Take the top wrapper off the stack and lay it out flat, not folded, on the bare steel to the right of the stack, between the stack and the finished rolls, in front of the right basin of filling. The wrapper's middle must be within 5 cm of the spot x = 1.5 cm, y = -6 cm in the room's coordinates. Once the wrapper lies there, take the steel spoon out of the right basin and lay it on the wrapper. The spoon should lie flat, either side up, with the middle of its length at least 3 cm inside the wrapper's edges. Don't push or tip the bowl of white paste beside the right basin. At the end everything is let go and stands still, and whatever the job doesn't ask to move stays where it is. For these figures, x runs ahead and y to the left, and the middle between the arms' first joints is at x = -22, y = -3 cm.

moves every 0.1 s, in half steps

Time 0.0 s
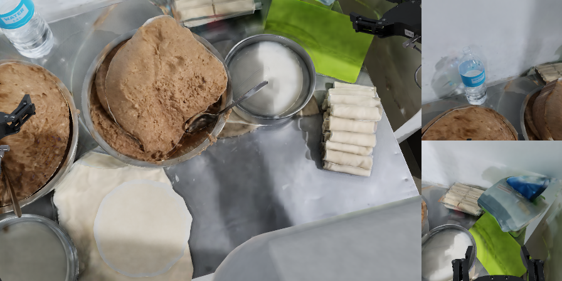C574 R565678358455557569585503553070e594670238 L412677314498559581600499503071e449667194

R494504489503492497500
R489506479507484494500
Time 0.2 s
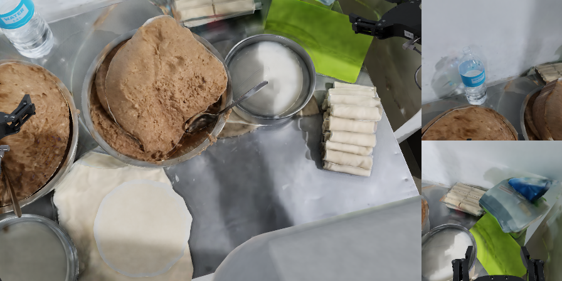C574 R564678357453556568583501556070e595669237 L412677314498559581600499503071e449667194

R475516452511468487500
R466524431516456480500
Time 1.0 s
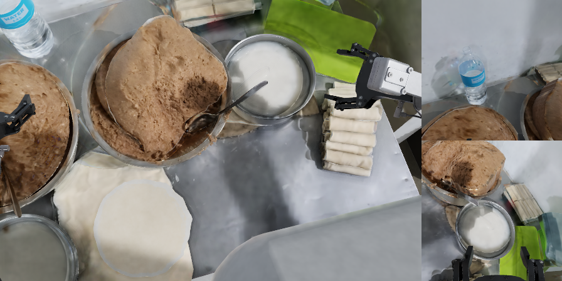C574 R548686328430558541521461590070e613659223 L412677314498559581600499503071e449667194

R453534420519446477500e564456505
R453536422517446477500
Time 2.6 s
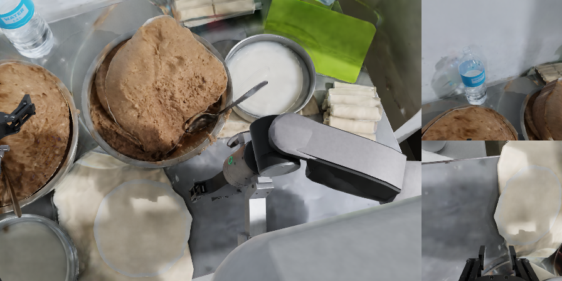C574 R492723281462592490409461486033e594664266 L412677314498559581600499503071e449667194

R462520488512474490500
R473510492509484493500
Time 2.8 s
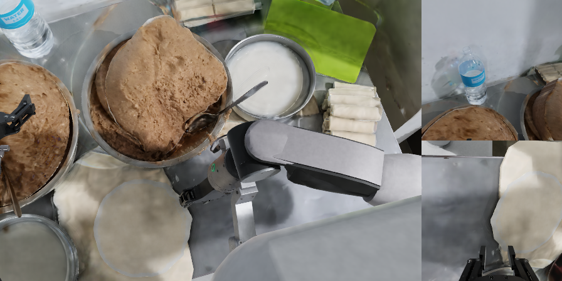C574 R488724280466594491409465477032e589663270 L412677314498559581600499503071e449667194

R489506496503494497500e487492523
R496502499e497490518
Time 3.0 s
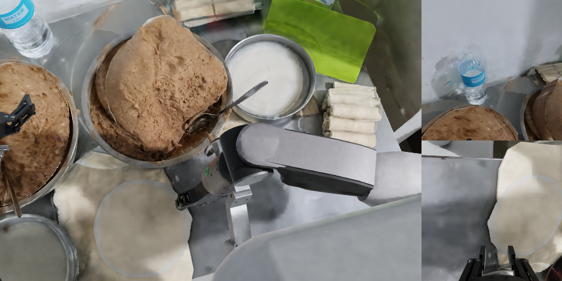C574 R487725279467594490410465475032e588663272 L412677314498559581600499503071e449667194

R504500506
hold
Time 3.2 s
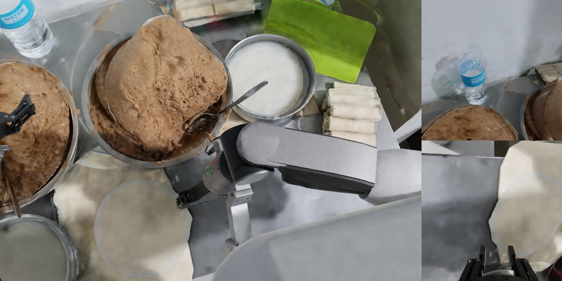C574 R487725279467594491409466475032e588662272 L412677314498559581600499503071e449667194

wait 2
R496524494
R490548488
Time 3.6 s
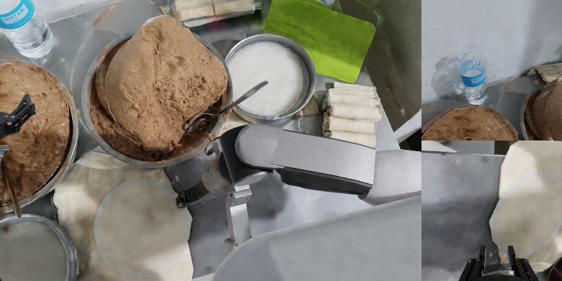C574 R487728280467594492410466475032e587663272 L412677314498559581600499503071e449667194

R489560479
R488558476e484502502
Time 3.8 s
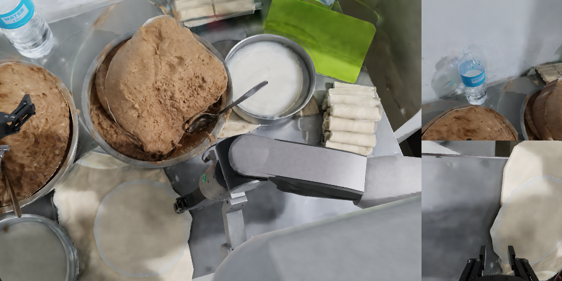C574 R485734277467594491409465475032e586663271 L412677314498559581600499503071e449667194

R494536483e489496511
R497524497501498498494
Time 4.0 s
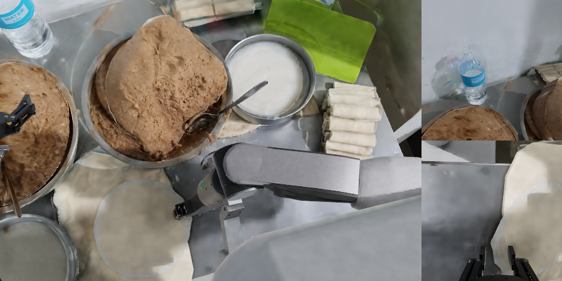C574 R485737276467594491409466475031e585663272 L412677314498559581600499503071e449667194

R495522502500498500494
R498520499500498500486
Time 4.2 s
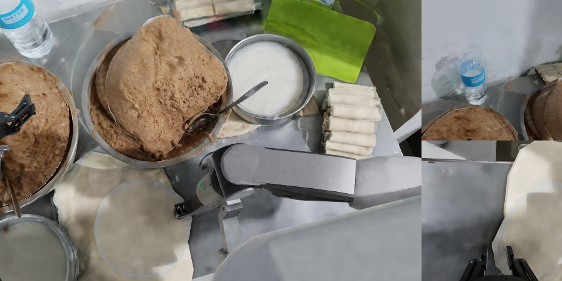C574 R485739276467594491409466475025e584663272 L412677314498559581600499503071e449667194

R500512500500500500489
R499508497500500500485
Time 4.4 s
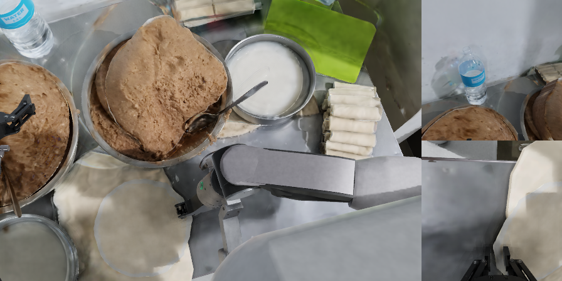C574 R485740276467594491409466475016e584663272 L412677314498559581600499503071e449667194

R499508497500500500490
R497506497500500500487
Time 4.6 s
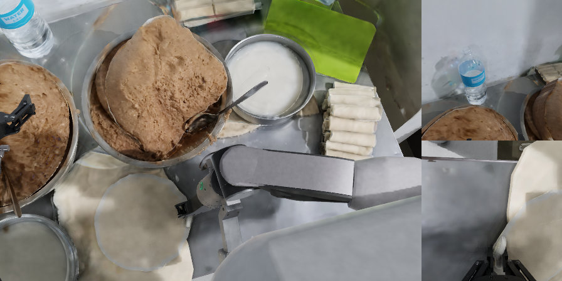C574 R485741276467594491409466474011e584663272 L412677314498559581600499503071e449667194

R499504497500500500489
R499500497499500502490
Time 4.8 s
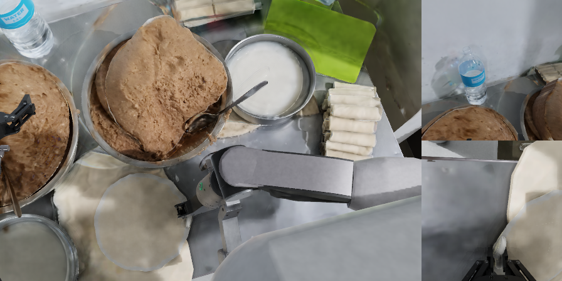C574 R485741276467594491409466474011e584663272 L412677314498559581600499503071e449667194

R499500497499500502490
hold
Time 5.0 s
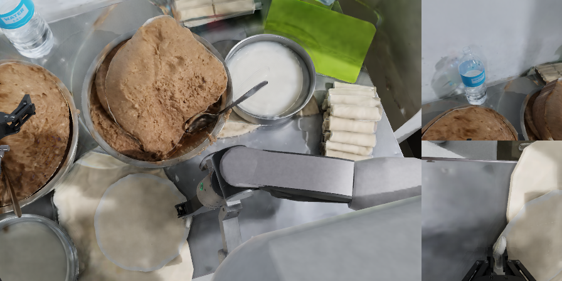C574 R485741276467594491410466475011e584663272 L412677314498559581600499503071e449667194

R501492498
R503482499
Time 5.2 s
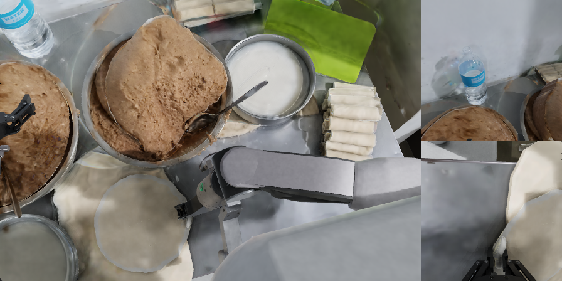C574 R485740276467594491410466474011e585663272 L412677314498559581600499503071e449667194

R507472503e511490517
R510466506e516486521
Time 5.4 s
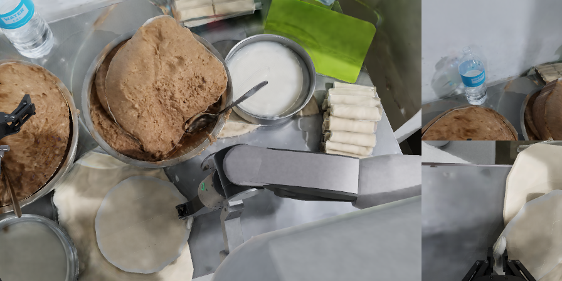C574 R486737276467594490410465475011e586662273 L412677314498559581600499503071e449667194

R507478509
R502494505
